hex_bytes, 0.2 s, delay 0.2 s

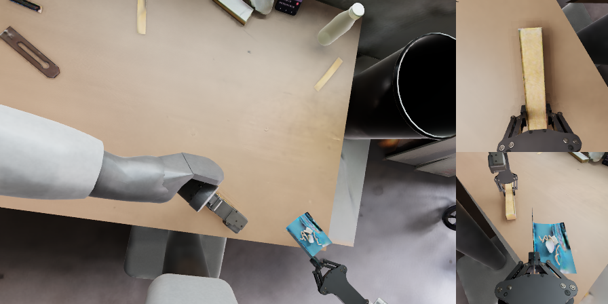R 343 571 -264, -57 50 65, 76 1 65, 2. L 70 676 -87, 19 97 -17, -67 0 -75, 32. Camera 699, 20 98 3, 98 -20 0

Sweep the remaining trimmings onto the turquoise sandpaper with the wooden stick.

903A807FF5B67F795DFFF8047FE800800800800FFF
